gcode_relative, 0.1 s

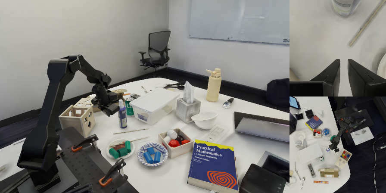R 396 256 136, 19 4 -98, 5 -100 -4, 8. Camera -28 -481 644, 63 64 -44, 70 -71 -3

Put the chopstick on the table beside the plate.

G91 G1 X5.4 Y-24.9 Z-5.1 A-0.4 B0.6 C-4.7 S13.2
